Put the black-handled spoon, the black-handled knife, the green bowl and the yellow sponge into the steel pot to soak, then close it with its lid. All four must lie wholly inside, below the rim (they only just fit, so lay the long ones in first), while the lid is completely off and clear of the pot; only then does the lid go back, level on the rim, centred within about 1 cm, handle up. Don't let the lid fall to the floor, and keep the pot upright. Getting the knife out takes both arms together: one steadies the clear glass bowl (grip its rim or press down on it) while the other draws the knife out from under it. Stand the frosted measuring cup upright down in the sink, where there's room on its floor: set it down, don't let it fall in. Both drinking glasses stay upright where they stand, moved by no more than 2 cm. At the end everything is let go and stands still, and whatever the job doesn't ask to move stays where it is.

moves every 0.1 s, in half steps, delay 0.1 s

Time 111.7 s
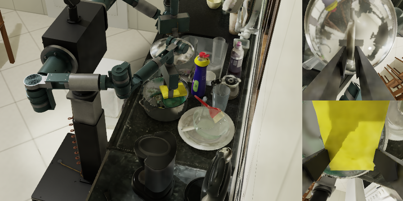C545 R525852615500600500521500402072e477784545 L532837689500600500402500480013e529827745 E500552

R500500529500526500500e502500529
R499500523500522500500e500500523
R499502519500518500500e501500518
R500502513500512500500e500500515
R500500506e500500508
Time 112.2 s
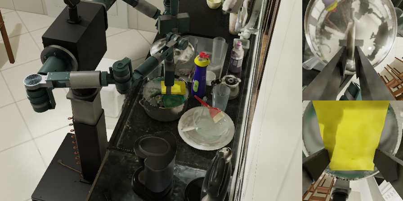C545 R525852622500600500499500400072e477784551 L532837689500600500402500480013e529827745 E500552

Re499500504
hold
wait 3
R501512502
R502524501
R502528499
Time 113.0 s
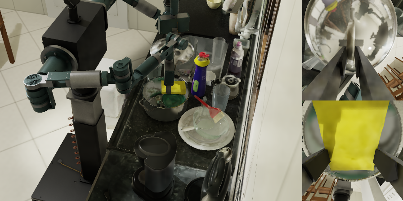C545 R525854622500600500498500400072e477785552 L532837689500600500402500480013e529827745 E500552

R500528500
R500528500500502500500
R500528500
R500518500
R500518500
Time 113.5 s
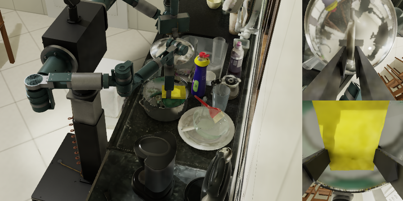C545 R526861622500600500497500400072e478789552 L532837689500600500402500480013e529827745 E500552

R502524499
R502528499e501528504
R500528500e501530504
R499528502
R502528499
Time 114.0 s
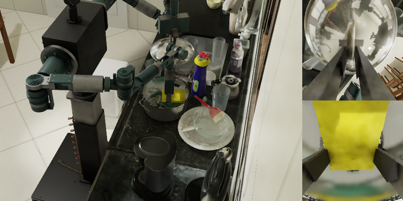C545 R526867622500600500497500400072e478793552 L532837689500600500402500480013e529827745 E500552

R500516500
R500506500
hold
R500500500499500502514
R500500500499500502509
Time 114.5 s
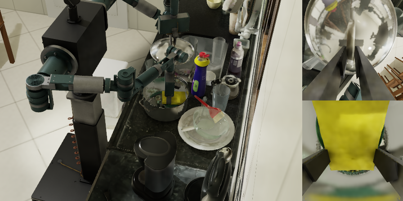C545 R526870622500600500497500400075e478795552 L532837689500600500402500480013e529827745 E500552

hold
hold
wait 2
R510496499501500496500
R523492500499500490500
R527492498499500490500
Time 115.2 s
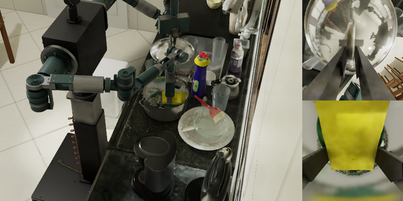C545 R528870623501600500497500400080e478795553 L532837689500600500402500480013e529827745 E500552

R527492498500500492500e500504500
R526492496499500490500
R515494502500500494500
R516494499501500496500
R523492500500500492500
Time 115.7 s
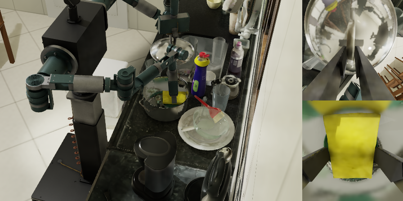C545 R534868623510600500497500400080e478795553 L532837689500600500402500480013e529827745 E500552

R527492498499502490500
R527490498499502490500
R526492496500500492500
R515496500e500510500
R500472500e499498498
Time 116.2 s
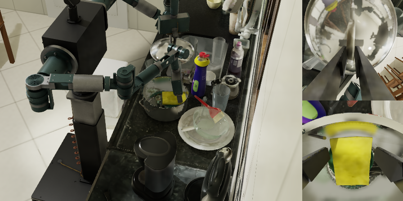C545 R541866622518598499497500400080e478793553 L532837689500600500402500480013e529827745 E500552

R492446502
R494436502
R496436499
R498462501
R500492500
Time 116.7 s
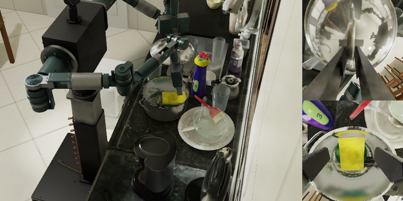C545 R540852622518598499497500400080e478788553 L532837689500600500402500480013e529827745 E500552

hold
hold
hold
R498490494
R496480487
R497478484
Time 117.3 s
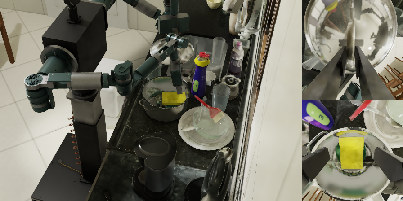C545 R539852621518598499497500400080e478787552 L532837689500600500402500480013e529827745 E500552

R497476484
R495476485
R495476485
R498482486
R497490484 L495500491
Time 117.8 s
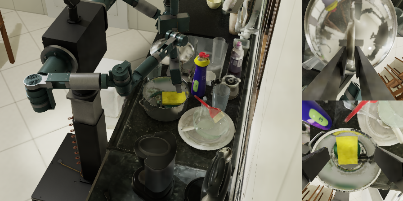C545 R538846617518598499497500400080e477784548 L532837689500600500402500480013e529827745 E500552

R493494483 L489500478
R492496481 L490500474
R494496481 L490500474e504490486
R494496481 L488500474e504490486
R492496481 L491500476
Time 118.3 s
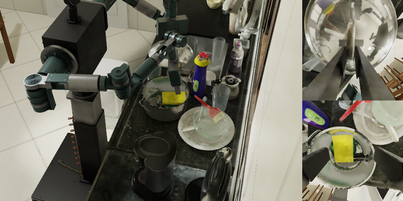C545 R536844613518598499497500400080e477783543 L530837683500600500402500480013e530826741 E500552

R492496479 L490500474
R494498481 L489500476
R495498483 L491500476
R492498481 L491500476
R492498479 L490500474
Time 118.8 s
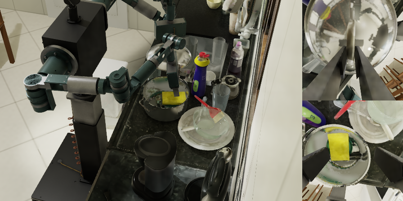C545 R534843608518598500497500400080e476783537 L527837677500600500402500480013e530825735 E500552

R492498479 L490500474
R494498479 L490500474
R494498479 L490500474
R492498479 L490500474
R494498481 L491500478
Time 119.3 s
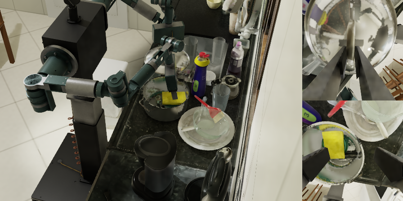C545 R532843603518598500497500400080e475783531 L525837670500600500402500480013e530824729 E500552

R494500481 L493500477
R492500481 L496500474e493506469
R492498479 L496500472e492506465
R492498479 L493502471
R492498479 L496502472
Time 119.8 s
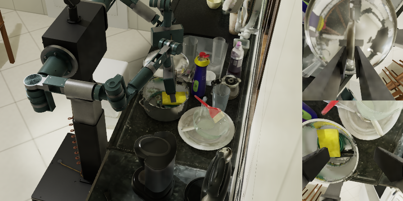C545 R530843598518598500497500400080e473783526 L523837663500600499402500479013e529824722 E500552

R492498479 L496500472
R492498479 L494500473
R495498483 L495502476
R495498483 L498502478
R492498481 L499502475
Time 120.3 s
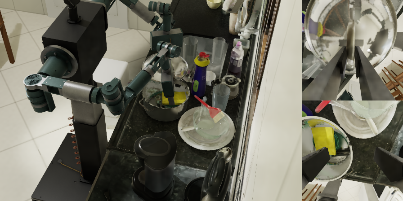C545 R528842593518598500497500400080e471783521 L522838656500600500402500479013e528823717 E500552

R492498479 L500502471e492500473
R494498479 L500502471e492500473
R494498479 L498502471
R492498481 L498502473
R492498481 L498502473
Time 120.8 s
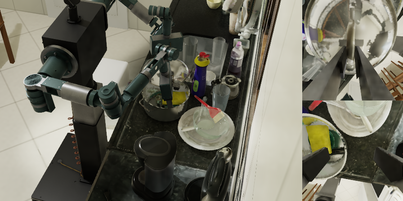C545 R526842588518598500497500400080e469782516 L522838648500600500402500479013e527822711 E500552

R492500481 L499502475
R492500481 L499502475
R494498481 L500502473
R494498479 L500502473
R492498479 L498502473
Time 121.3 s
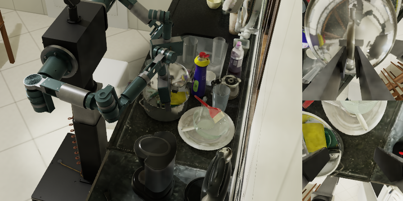C545 R524841583518598500497500400080e467782511 L522839641500600500402500479013e526820707 E500552

R492498479 L500500473
R492498479 L500500471
R492498481 L498502473
R495498483 L499502475
R497498488 L500500485
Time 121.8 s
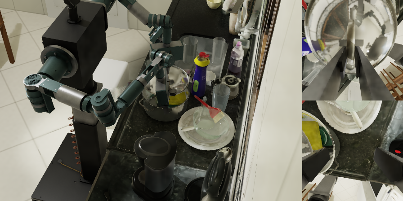C545 R522841577518598500497500400080e464782507 L522840634500600500402500479013e524818702 E500552

R497500490 L499504490
R494500487 L500510485
R494498487 L500510485
R496498487 L500510487
R497498488 L499508488
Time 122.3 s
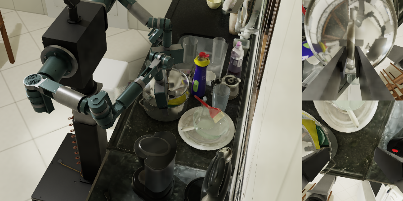C545 R521841574518598499497500400080e462782504 L522842630500600500402500479013e524817700 E500552

R497500490 L499506490
R495500491 L499506490
R496498493 L500506492
R498498492 L500506492
R498500492 L500504492e493508492
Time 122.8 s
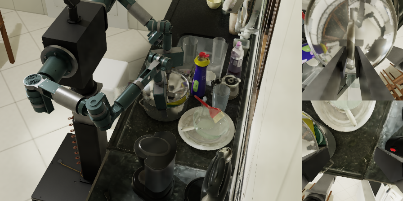C545 R520841572518598499497500400080e461782502 L522843628500600500402500479013e523817698 E500552

R498500494 L500504494
R498500494 L498506492
R498500494 L500504494
R498498494 L500504494
R496498495 L500504492
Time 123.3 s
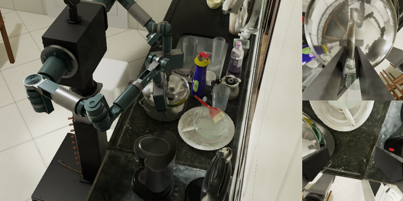C545 R519840570518598499497500400080e460782500 L522845626499600500402499479013e522818697 E500552

R496500495 L498504492
R498500492 L498504494
R498500492 L500504494
R498500494 L500504494
R499498496 L501502496
